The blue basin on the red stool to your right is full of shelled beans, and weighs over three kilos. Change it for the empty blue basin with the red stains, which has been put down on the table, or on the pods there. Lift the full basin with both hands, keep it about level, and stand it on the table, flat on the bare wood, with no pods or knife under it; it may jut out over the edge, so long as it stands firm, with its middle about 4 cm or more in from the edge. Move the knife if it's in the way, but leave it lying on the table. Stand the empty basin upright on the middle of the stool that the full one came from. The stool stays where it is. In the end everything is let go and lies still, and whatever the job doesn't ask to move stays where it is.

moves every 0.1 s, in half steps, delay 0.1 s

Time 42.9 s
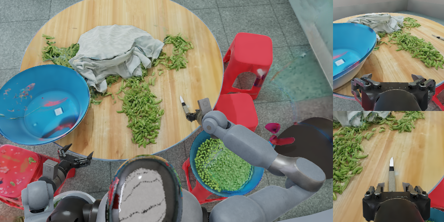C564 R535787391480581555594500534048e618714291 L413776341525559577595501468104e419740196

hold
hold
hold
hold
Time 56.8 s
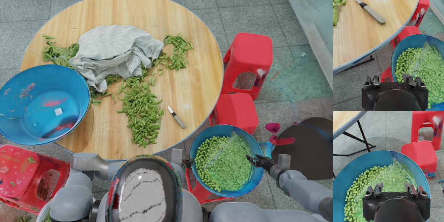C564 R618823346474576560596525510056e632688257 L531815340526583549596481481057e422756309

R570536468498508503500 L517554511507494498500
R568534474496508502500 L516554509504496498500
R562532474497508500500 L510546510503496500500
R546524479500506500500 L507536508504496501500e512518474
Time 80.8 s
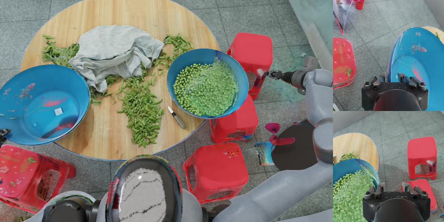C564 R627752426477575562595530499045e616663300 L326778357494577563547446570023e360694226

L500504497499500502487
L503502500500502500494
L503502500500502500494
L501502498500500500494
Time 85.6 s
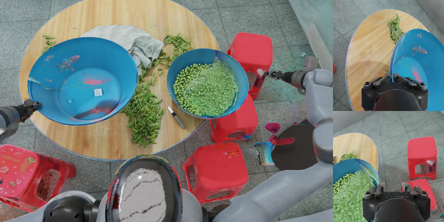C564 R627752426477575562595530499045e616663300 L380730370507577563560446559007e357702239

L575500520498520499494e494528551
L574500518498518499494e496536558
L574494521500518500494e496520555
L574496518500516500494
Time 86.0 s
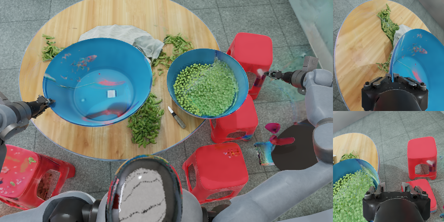C564 R627752426477575562595530499045e616663300 L394730373515577562567446551007e356707248

L574500516497516500494
L572500514497514500494
L573498513500514500494
L574496511500512500494
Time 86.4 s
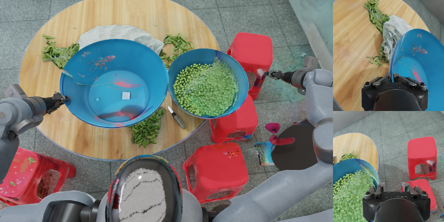C564 R627752426477575562595530499045e616663300 L408730377521577560572446544007e356708258

L572500507500512500494
L572502504500510500494
L573502503500508500494e499482544
L573502500499508502494e501482548
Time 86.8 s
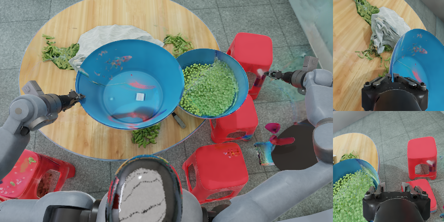C564 R627752426477575562595530499045e616663300 L423730378526577558574445539007e355705266

L572500497499506502494
L570498493502504501494
L572498492502506501494
L577502488
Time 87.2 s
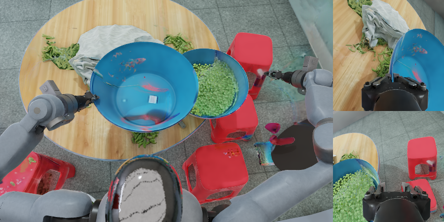C564 R627752426477575562595530499045e616663300 L437730377528578557576446537007e356705277

L575502487
L572502484e524514561
L573502480e520500556
L571502479502504501494
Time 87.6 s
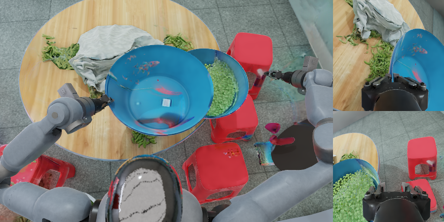C564 R627752426477575562595530499045e616663300 L452731374529578556576446536007e362713290

L573502477
L569504475500504500494
L569502475502504501494e517468553
L568504474502506501494e518458556
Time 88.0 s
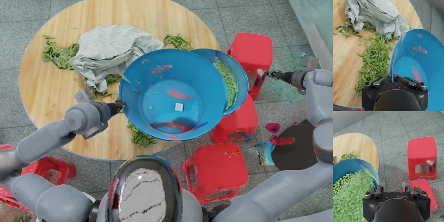C564 R627752426477575562595530499045e616663300 L466731370530578555576445535007e368714302

L568502474502506501494
L566502472502506501494
L567502471502508501494e532462557
L565502471503508502494e533458555
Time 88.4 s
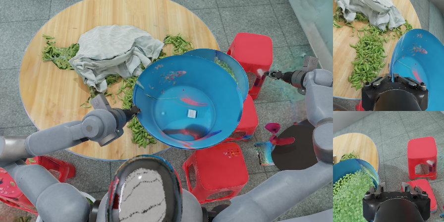C564 R627752426477575562595530499045e616663300 L480732364532578554577445532007e373708313

L565502471502510501494
L564502468502510501494
L563504470502510501494e544468551
L565502471502512501494e545464549
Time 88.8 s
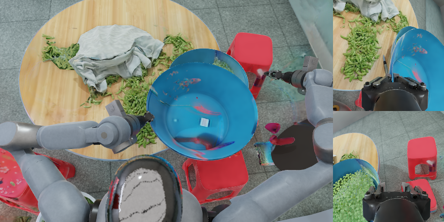C564 R627752426477575562595530499045e616663300 L494733357536578552579446527007e381702324

L563502470502512501494
L565504471502514501494
L563504473502514501494
L558506476502512501494e546468535
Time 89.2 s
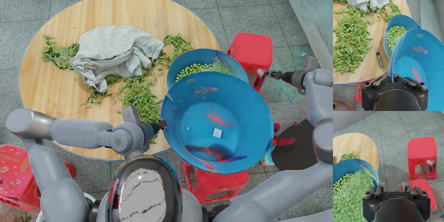C564 R627752426477575562595530499045e616663300 L507733350540578549582446519007e391697333

L537502488502506501494e527462521
L528502493502506501494
L530504493501506498494
L531506489500506500494
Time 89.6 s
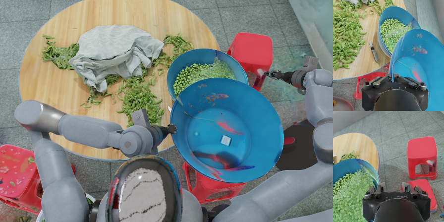C564 R627752426477575562595530499045e616663300 L515734346543578546583446513007e398693338

L523506493500504500494e520484513
L520504497502504501494e514480508
L514500501
L513500500500502500494
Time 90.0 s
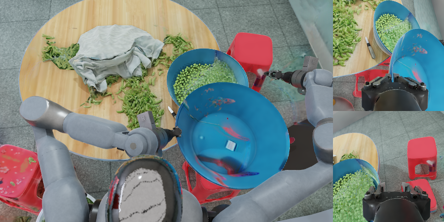C564 R627752426477575562595530499045e616663300 L520735344545578544584446510007e402691340

L512500501
L513502500501502498494
L514502498
L510502500502502501494
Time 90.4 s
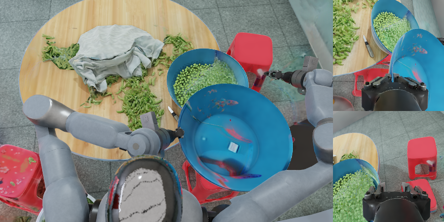C564 R627752426477575562595530499045e616663300 L522735343546578543584446509007e404691341

L507502500
L501502506
L499502504
L499500504
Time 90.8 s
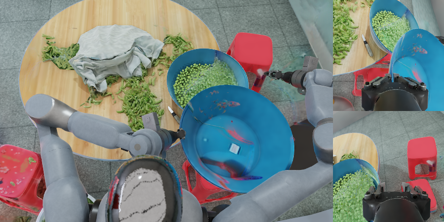C564 R627752426477575562595530499045e616663300 L523735342546578543584446508007e406691341

L499500504
L501500506
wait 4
L527508488500506500494
L552514474500514500494
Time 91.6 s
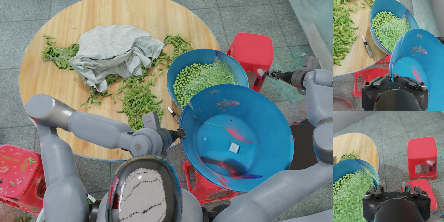C564 R627752426477575562595530499045e616663300 L524735342546578544584446508007e407691342

L565516467498516499494
L563520470498514499494
L565522474500514500494
L562526472500514500494
